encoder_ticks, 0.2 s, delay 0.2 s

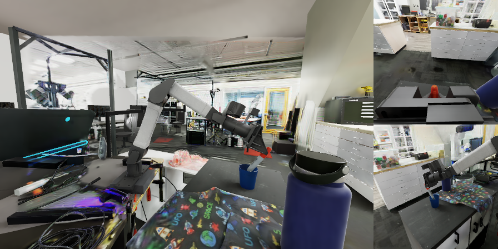R joints 3 111 79 8 17 7, 554 -17 158, 88 -25 -40, -27 -96 0, 18. Camera 271 -539 319, -6 99 -11, 100 7 1
2079,3313,2941,2140,2239,2133,18

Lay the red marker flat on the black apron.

2014,3299,3115,1775,2113,2064,13
